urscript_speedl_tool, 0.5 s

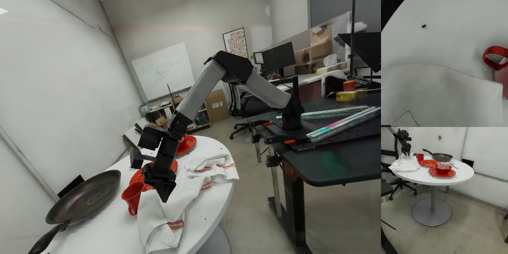R -195 320 352, -59 74 -31, -46 1 89, 30. Camera 391, -10 30 95, 95 30 0

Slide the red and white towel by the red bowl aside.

speedl(in_tool([0.000, 0.000, 0.000, 0.00, 0.00, 0.00]), a=5)
rq_move(153)
